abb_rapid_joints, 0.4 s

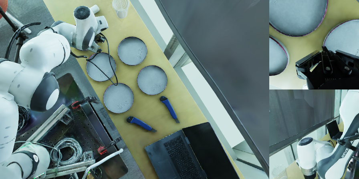R joints 35 62 4 -86 -7 149 5, 529 431 23, 1 1 -100, -62 79 0, 3. Camera 500 -61 1185, 7 12 -99, 87 -49 0
MoveAbsJ [35.0,61.8,4.4,-86.1,-7.2,149.0,5.1], vmax, fine, tool0;
g_MoveTo 2.7;

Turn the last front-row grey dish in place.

MoveAbsJ [34.9,58.2,4.5,-89.2,-7.2,148.1,5.2], vmax, fine, tool0;
g_MoveTo 0.1;
